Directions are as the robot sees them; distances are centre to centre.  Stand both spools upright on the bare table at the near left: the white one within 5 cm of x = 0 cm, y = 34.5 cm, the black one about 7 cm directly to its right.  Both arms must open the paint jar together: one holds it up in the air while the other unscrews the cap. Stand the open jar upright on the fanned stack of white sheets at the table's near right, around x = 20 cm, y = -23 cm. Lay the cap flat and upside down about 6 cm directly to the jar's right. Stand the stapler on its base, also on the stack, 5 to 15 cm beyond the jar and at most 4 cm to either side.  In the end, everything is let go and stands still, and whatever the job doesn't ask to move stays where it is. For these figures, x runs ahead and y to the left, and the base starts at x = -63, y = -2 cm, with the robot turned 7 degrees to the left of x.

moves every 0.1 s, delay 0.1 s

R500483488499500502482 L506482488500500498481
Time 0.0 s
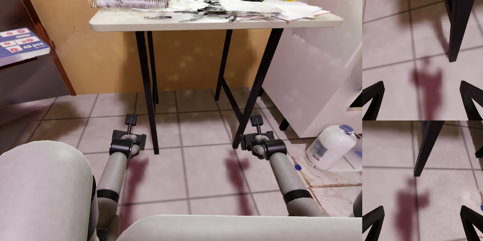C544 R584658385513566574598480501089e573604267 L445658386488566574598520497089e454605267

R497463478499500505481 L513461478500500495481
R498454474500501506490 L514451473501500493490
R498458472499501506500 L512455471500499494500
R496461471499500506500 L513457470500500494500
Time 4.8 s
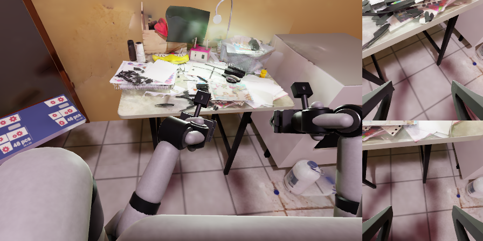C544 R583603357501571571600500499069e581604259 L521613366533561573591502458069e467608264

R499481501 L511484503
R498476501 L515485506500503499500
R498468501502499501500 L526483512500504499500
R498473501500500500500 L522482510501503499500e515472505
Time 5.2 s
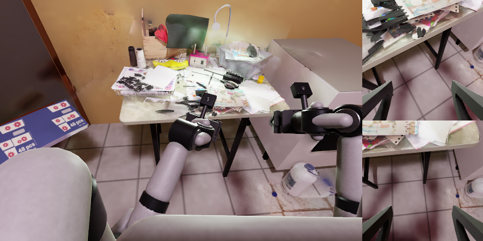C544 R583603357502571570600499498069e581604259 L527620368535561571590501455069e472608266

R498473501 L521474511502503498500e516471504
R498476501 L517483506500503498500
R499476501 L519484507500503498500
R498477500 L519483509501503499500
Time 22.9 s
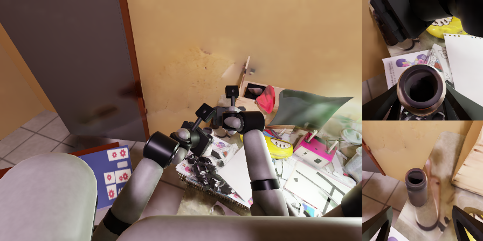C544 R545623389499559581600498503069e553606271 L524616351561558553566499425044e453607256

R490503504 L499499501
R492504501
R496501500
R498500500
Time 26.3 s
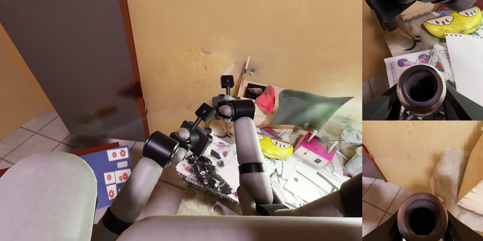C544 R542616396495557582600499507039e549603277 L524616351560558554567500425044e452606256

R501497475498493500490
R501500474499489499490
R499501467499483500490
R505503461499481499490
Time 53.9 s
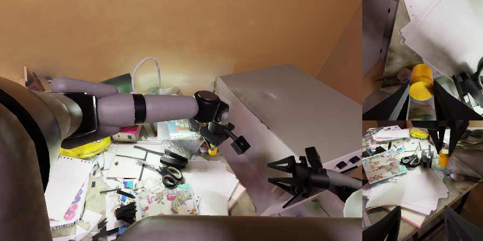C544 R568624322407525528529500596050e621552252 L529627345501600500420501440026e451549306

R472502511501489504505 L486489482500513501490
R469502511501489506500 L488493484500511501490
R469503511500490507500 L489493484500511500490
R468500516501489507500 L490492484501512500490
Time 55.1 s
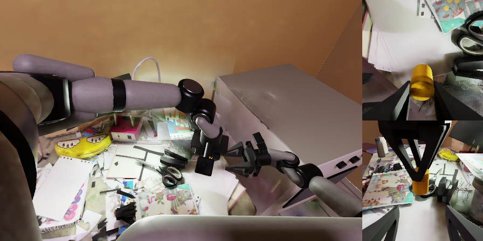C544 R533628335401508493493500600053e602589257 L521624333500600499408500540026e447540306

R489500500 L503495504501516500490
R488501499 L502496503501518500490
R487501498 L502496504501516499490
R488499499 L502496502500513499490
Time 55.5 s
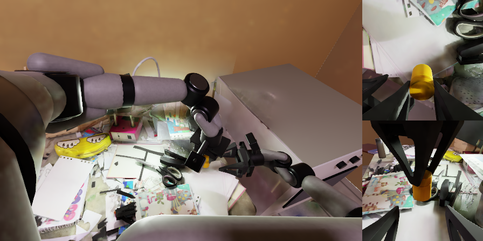C544 R530629334401508492492501600053e600590258 L521624334500600500419500559026e450541307

R490499500 L501497502500511500490
R490499499 L502497501500511500490
R490499499 L503497501500511499490
R490499499 L502497501500511499490
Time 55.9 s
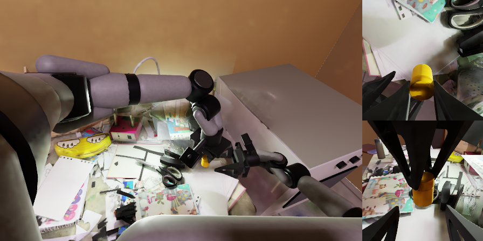C544 R527629334401508492492501600053e599591258 L521623334500600500430500571026e452542308

R493499499 L501498501499507500490
R496498500 L502498501
R498498500 L502497502
R498499500 L501497502
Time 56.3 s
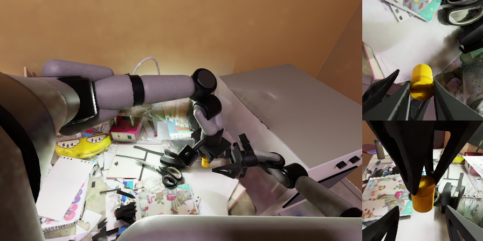C544 R525629334401508492492501600054e599591258 L521624334499600500434500575026e453544308

R498499500 L501497502
R498499500 L501497502
R498498500 L500497501
R499498500 L500498501
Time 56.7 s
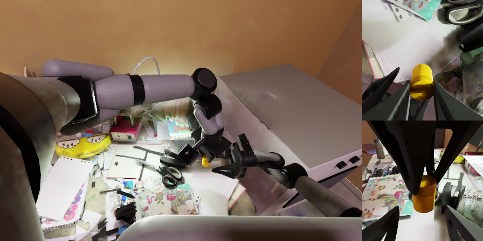C544 R525629334401508492492501600054e599591258 L521623334500600499434500575026e454544308

L500498501
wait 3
R493497500
R487496500
R486494500
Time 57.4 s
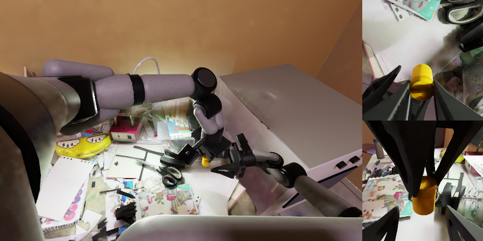C544 R522629334401508492492501600054e599591258 L521623334500600499434500575026e454544308

R492496501
R496498500
R497498500500500500460
R498498500500500500460 Le500494500
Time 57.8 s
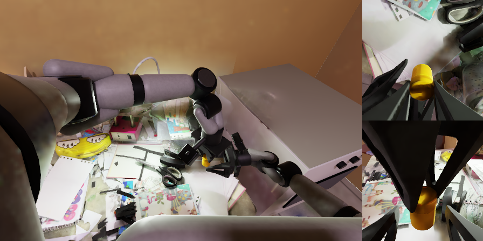C544 R520628334401508492492501600040e598592259 L521623334500600499434500575026e454543308

R499498500500500501461 Le500494500
R500498500501500501475
R500498500501500500475
R500498500500500500475
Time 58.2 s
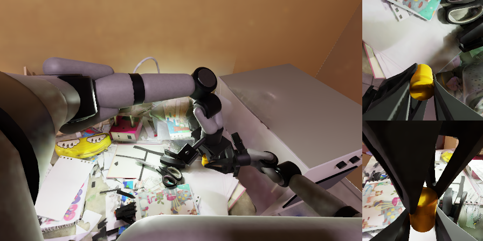C544 R520628334401509492492501600026e598592259 L521624334500600499430500571026e452541307

L501499499501478500490
L501499499501457500490
R499496500 L499496501500449500490
R499496500 L498496501500449500490
R498497500 L498497500500449500490
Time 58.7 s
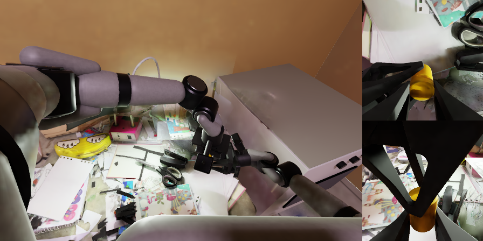C544 R520629334401509492492501600026e598592259 L522624334499600500401499516026e447538305

R498497499 L498497499500449500490
R499498499 L498498500500449499490
R499499499 L498499499500450499490
L499499499500450499490
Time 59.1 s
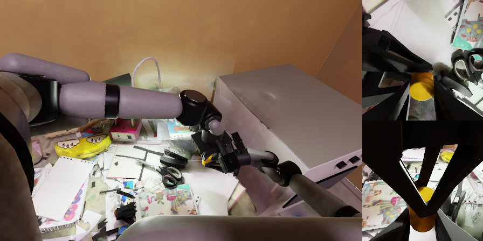C544 R520628335401509493493501600026e598592259 L522623334500600500417500444026e443540303

L500499498500450500490
L501499499500472500490
L501497500500493499490
R500498500 L500494501
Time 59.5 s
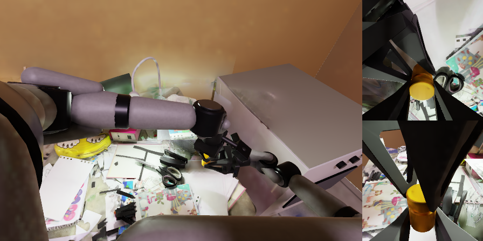C544 R520628334401508492492501600026e598592259 L522622334499600500449500414026e445544304

R500498500 L501491501
L501489500
L501488500
L501491500
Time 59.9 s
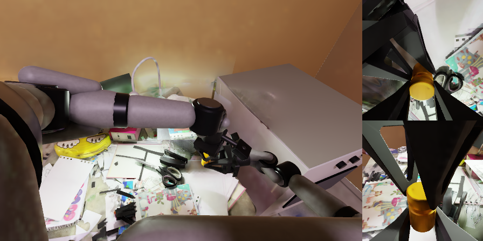C544 R519628334401508492492501600026e598592259 L522620334500600500449500414026e445544304

L500495500
L498497499
L498497499
L499497499
L499497499
L499498500
L499498500
hold
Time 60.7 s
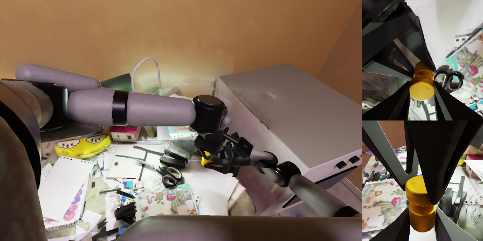C544 R519628334401508492492501600026e598592259 L522619334500600500449500414026e444543304

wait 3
R500512494501500497508 L500491500502501496508
R500526488501500495500 L500483501503501493500
R500525488500500496500 L499486503503500493500
R500525485499501491500 L498494503504500490500
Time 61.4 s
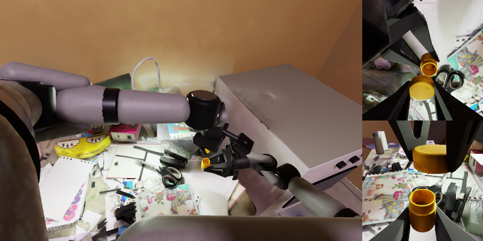C544 R520635330401513491491500600027e598592257 L522614335507600503449506414027e439542301

R498523483501501486500 L499498501505501485500
R500523480501500483500 L496501500505501483500
R502523480501501482500 L495503501505501483500
R502521486501501489500 L496503500505501483500
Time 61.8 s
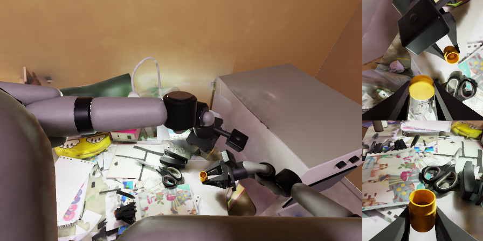C544 R518644323407536492491499600027e601590255 L522613336533594511450527418027e428546292

R503518495500500496500 L496502500505501483500
R503515500 L496502500505501482500
R499509500 L496502501505500482500
R499506499 L496502500505500483500e486499482
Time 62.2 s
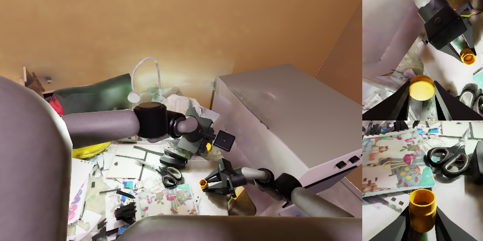C544 R519649323408538493492500600027e601590254 L521613337553583517457544421027e421548285

R500505499 L498501499505501483500e489498485
R500503498499500500522 L496502502503500490500
R500501498500500500522 L494506501
R500501498500500500514 L498501502
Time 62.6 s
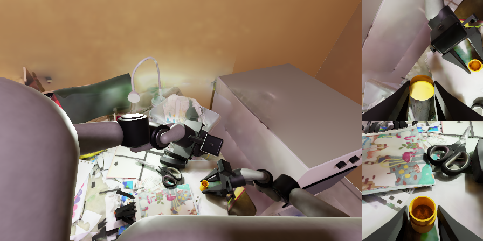C544 R519650323408538493492500600046e600591254 L521613336565573519463553424027e418549280

L499500502
hold
hold
L499501501
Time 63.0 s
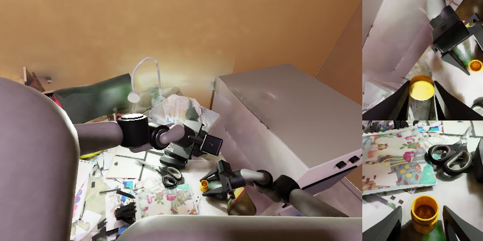C544 R519650322408538493492500600047e601591254 L521613336566573519463553424027e417549280

R511489501 L499500501502500494500
R522478502 L499498502505501487500
R521480503 L496502501503500490500
R518479503 L496503500503500490500
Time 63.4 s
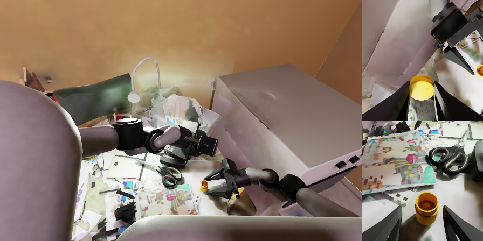C544 R525645323408538493493500600047e605586253 L521612336576561522471562427027e416551278

R517471502 L499498501505501486500
R515477502 L497501501503500491500
R513478505497499499500 L496502500503501490500
R510469507494500500500 L499497501506502485500
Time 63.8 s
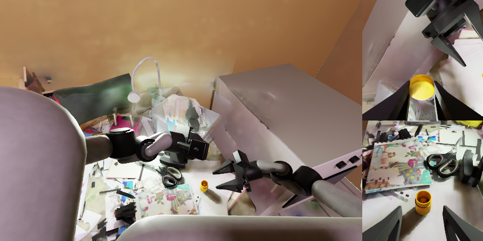C544 R529637323407536492492502600047e610580254 L521611337585548523480569430027e416555276

R510464514493500500500 L497501502506501484500
R508465519491500500500 L500501498505502483500
R504469520488500500500 L503497500506502482500
R502469521487500501500 L502498501506502482500
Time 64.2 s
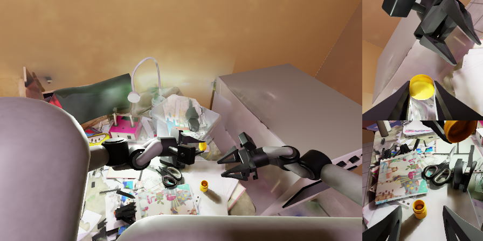C544 R532625329407535488493516599047e612574259 L518611338594524525497578437027e417562275

R501468524487500502500 L502499499506502482500
R501469524486500501500 L502498499506502482500
R500469524486500501500 L503498499506502482500
R499469523487500502500 L503497500506502482500
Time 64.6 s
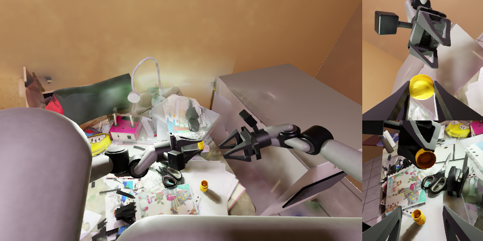C544 R533614339406530482493534594047e611571266 L517611338597497524516581444027e422574274

R499480514492500502500 L504498499503501489500e515531489
R488490501 L504498499502501491500e516531486
R480496494 L505497495503502489500
R478496493 L505500496503502490500
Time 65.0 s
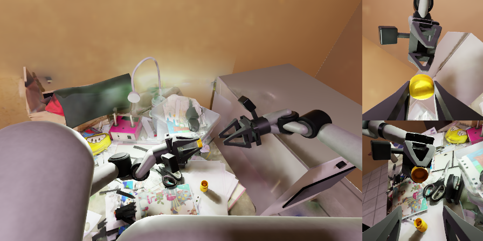C544 R530609341406527480493541591047e609571270 L517610339596481522528581448027e428585271

R484495497 L503499499502501493500
R488498498 L503497501501500496500e513517491
R489500498 L503496501e510515488
R490500497 L506499496
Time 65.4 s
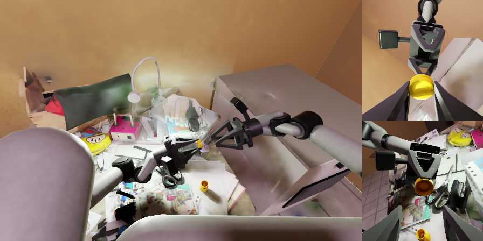C544 R525609340406526480492541591047e608572271 L515610340594475523533580449027e432591269

R491501498 L507498495
R491501498 L505496498
R491500498 L503495500
R492500498 L502496500e505506493
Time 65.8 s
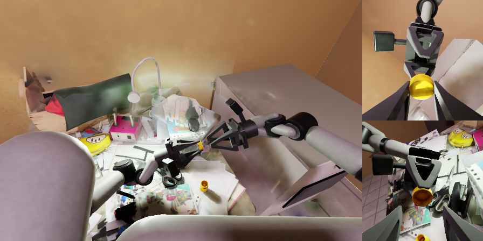C544 R522610340406526480492541591047e607573271 L517611338594474521533579448027e434593268

R495500498 Le505506493
R497499499
L501500498
hold
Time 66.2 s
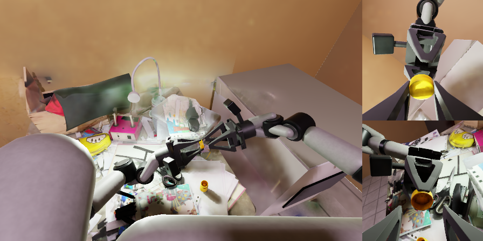C544 R521610340406526480492541591047e607574271 L517610339594474521533579449027e434594267

hold
hold
R499499499 L500498500
L499498501
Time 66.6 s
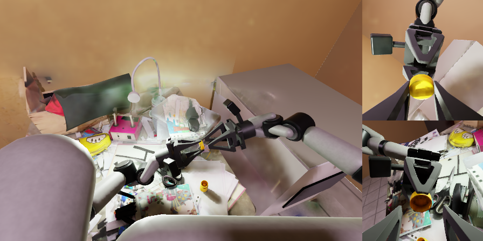C544 R521610340406527480492541591047e607574271 L518610338594474521533579449027e435594266

hold
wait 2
R493499498 L500499500500500501505
R486500496500500499500
R487499497
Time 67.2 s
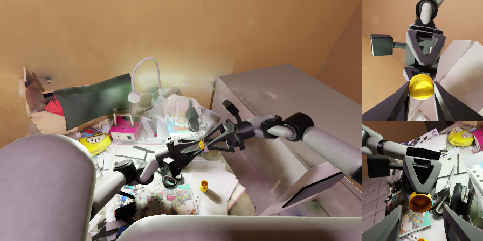C544 R518611339406527480493541591047e606574272 L518610338594474520533579449027e435594266

R493498499
R499499501501500500495
R499499500500500500495
R499498500500500500490
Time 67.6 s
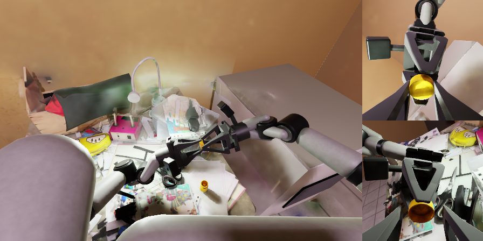C544 R516611338406528480493541591042e606575272 L518610338594474520533579449027e435594266

R500498500500500500490
R500498501500500500490
R500498501500500501490
R500498501500500501490
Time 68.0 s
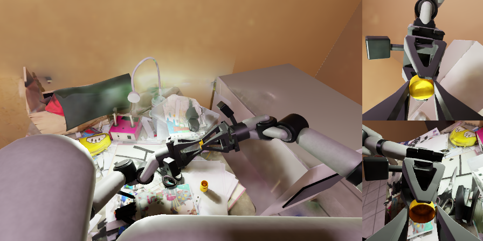C544 R516611338406528480493541591028e606575272 L518610338594474521533579449027e434594266

R500497500500500500490
R500498500500499500495
R501499501500500500495
R500498501501500500495 L500499500500500500529
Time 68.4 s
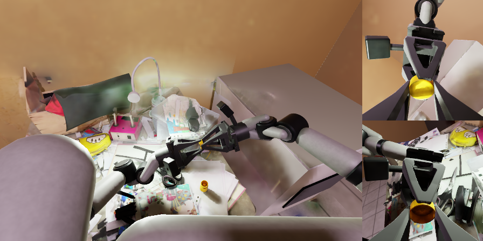C544 R516611338406528480493541591027e606575272 L518610338594474521533579449027e434594266

R500498500500500500505 L500499500500500500529
L500499500500500500519
R500498500
hold
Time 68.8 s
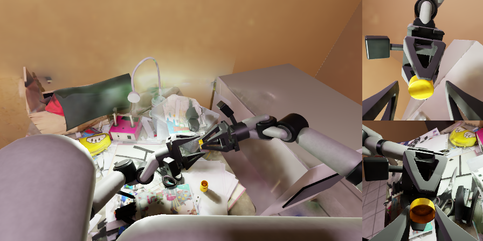C544 R516611338406528480493541591027e606575272 L518610338594474521533579449055e434594266

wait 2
R509500500502499497500 L486503497
R518501501504498493500 L472506493499499502500
R518502500503497493500 L470508495498498502500
R513504497505496490500 L474506495497496504500e483492482
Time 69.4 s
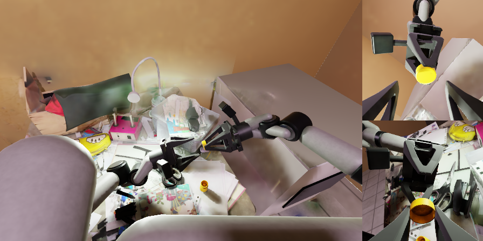C544 R521612338408534479494539592027e607572272 L510613337595478522530580448055e430591264

R510511494507495485500 L476502495496494506500e479488478
R510513492508494483500 L477505493494492511500
R509514493508495483500 L480506494492491514500
R510515494509496482500 L481503495493490513500
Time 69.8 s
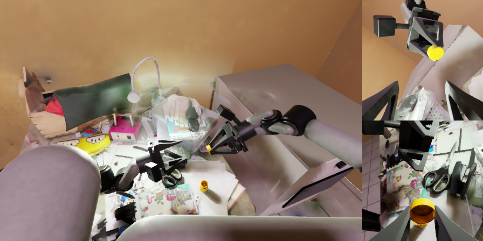C544 R524617336420555477494531595027e609567273 L502613335594492533526580446055e421584257

R509515493509495482500 L480503495493490513500
R509514493509495482500 L480503494493490513500
R509513494509495483500 L481502494493491513500
R509512495509495483500 L487501497496495508500e488474496
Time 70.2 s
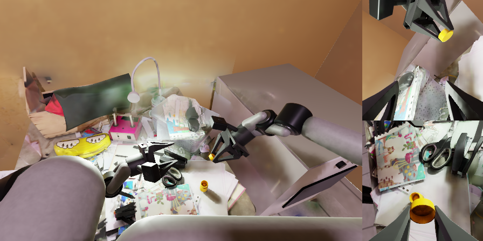C544 R527623332438576479492521597027e610562275 L495615334588513545518579442055e411571253

R510513495509496483500 L495500498498498503500e497494496
R509512495509495483500 L500501498
R509512495509495483500 L502500497
R508511496509495483500
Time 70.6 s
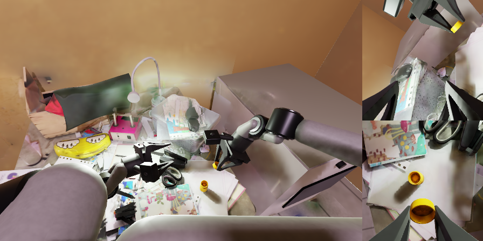C544 R532630329462591484490513599027e609559277 L494615334587516547517579441055e409567252

R505509495509494484500
R504508496508495485500
R504506497507496488500
R503505499506496490500
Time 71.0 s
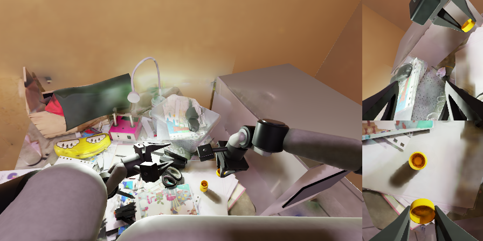C544 R534634327483598493485505599027e606557280 L494615334587516547517579441055e409567252

R502502500503498494500
R502502500502499495500
R505504498503499494500 Le501504497
R504506495503498493500e493492508 Le501504496
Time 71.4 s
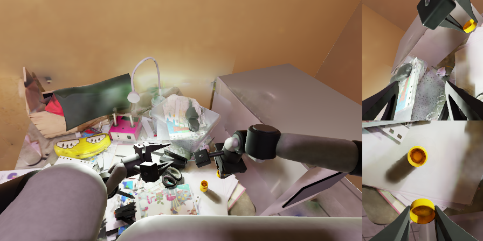C544 R535636327492600497482501598027e604556283 L493615334587517547517579441055e409567252

R504505497503498493500e492492510
R503502503504498493500
R501500503503499496500 L501498500
L500498500
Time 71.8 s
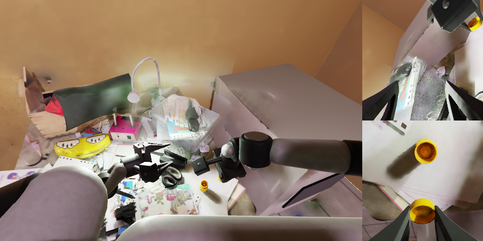C544 R536638325500600500479500598027e602554285 L493615334587517547517579441055e409568251

L500498500
L500498500
L500498501
L500498501
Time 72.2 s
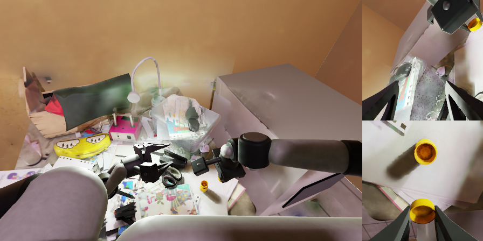C544 R536638325500600500479500598027e602555285 L493615334587517547517579441055e409568251

hold
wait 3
R500514499
R500529499
R499528496
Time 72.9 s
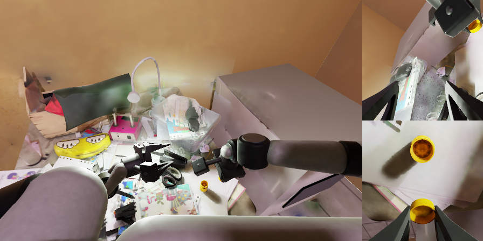C544 R537643326502600501481499598027e601556285 L493615334587517547517579441055e409568251

R496518495
R496512499
R497510501
R497508499
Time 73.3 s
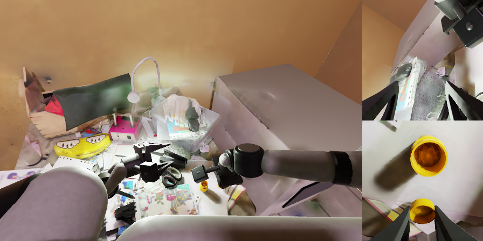C544 R537650325502600500480501598027e600561285 L493615334587517547517579441055e409568251

R496504500
R496502501
R497501500501499501527
R497500501501499501527
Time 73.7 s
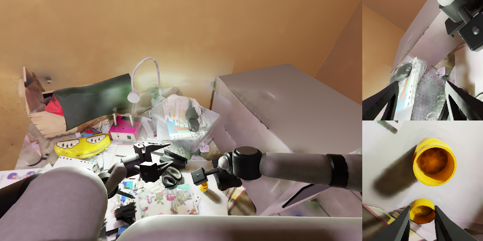C544 R537651325502600500480500598035e599562285 L493615334587517547517579441055e409568251

R498499501500499501518
R498499500
R498499499
hold
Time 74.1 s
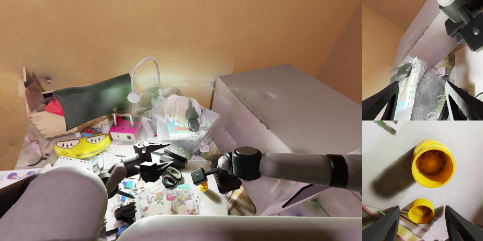C544 R537652325502600500479500598052e600562285 L493615334587517547517579441055e409568251

hold
R498480501500501502500
R497462502500502504500
R494463507500505508500
R496476509498508510500
